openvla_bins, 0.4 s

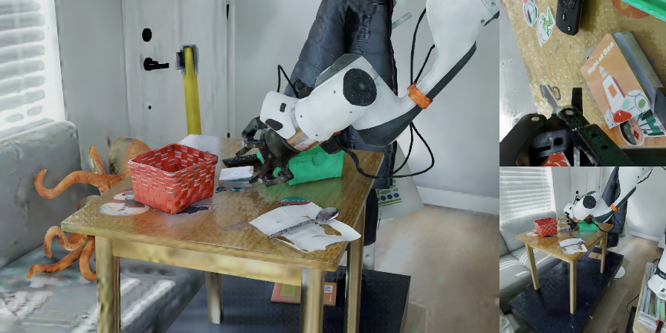R -4 -1 1356, -55 39 74, 43 89 -16, 58. Camera 486, 0 -95 -33

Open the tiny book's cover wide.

121 113 129 128 131 128 169
